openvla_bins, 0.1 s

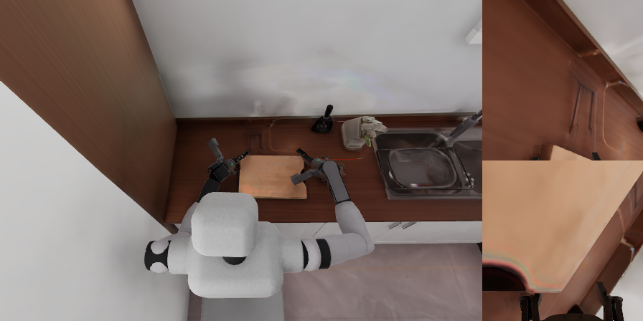R 322 -20 1395, -24 -27 93, -54 -76 -36, 70. L 9 -19 1402, 44 -26 86, 66 -55 -50, 70. Camera 1255, -2 -49 -87

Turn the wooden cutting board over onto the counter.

127 123 119 138 129 128 255 128 123 120 138 128 128 255
